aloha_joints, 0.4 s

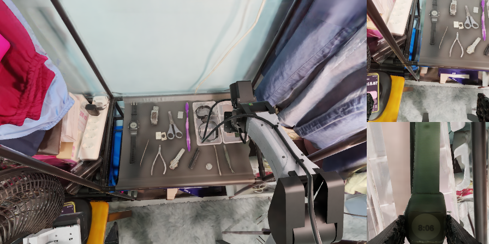R joints 0 113 83 -43 10 8, 435 -219 57, 29 -18 -94, -19 -97 13, 38. L joints -10 40 76 -83 -7 -8, 149 185 300, 69 0 -73, 0 -100 0, 94. Camera 152 8 754, 41 -5 -91, -11 -99 0
[-0.176, 0.699, 1.334, -1.448, -0.114, -0.135, 1.00, 0.004, 1.968, 1.454, -0.754, 0.179, 0.141, 0.40]

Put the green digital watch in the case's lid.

[-0.176, 0.699, 1.334, -1.448, -0.114, -0.135, 1.00, -0.008, 2.017, 1.428, -0.708, 0.150, 0.137, 0.28]
